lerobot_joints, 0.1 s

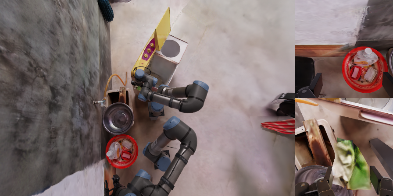R joints -119 -56 -145 -64 93 79, 163 -475 914, 10 0 -99, -94 32 -9, 58. L joints -45 -53 -111 -84 70 41, 375 308 1202, 48 -1 -88, 0 -100 1, 88. Camera 116 -1 2259, -2 -25 -97, -100 10 0
{"right_j1.pos": -119.5, "right_j2.pos": -56.3, "right_j3.pos": -144.9, "right_j4.pos": -63.7, "right_j5.pos": 93.0, "right_j6.pos": 78.7, "right_grip.pos": 66, "left_j1.pos": -45.1, "left_j2.pos": -53.4, "left_j3.pos": -111.5, "left_j4.pos": -84.2, "left_j5.pos": 69.6, "left_j6.pos": 40.5, "left_grip.pos": 100}

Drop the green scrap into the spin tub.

{"right_j1.pos": -129.2, "right_j2.pos": -61.3, "right_j3.pos": -141.3, "right_j4.pos": -61.6, "right_j5.pos": 95.0, "right_j6.pos": 71.3, "right_grip.pos": 34, "left_j1.pos": -45.1, "left_j2.pos": -53.4, "left_j3.pos": -111.5, "left_j4.pos": -84.2, "left_j5.pos": 69.6, "left_j6.pos": 40.5, "left_grip.pos": 100}
